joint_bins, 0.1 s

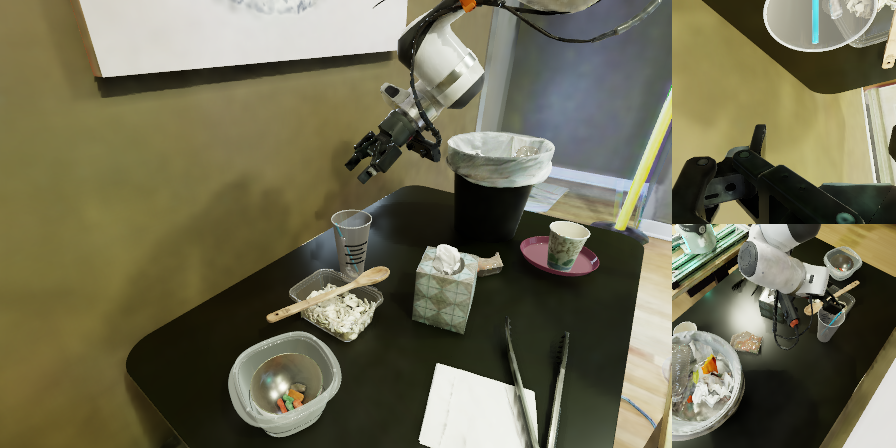R joints -11 29 4 -101 63 132 -112, 728 43 284, 37 65 -67, -87 50 1, 88. Camera 213 624 562, 62 -63 -46, -72 -69 -3

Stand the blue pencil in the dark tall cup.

done
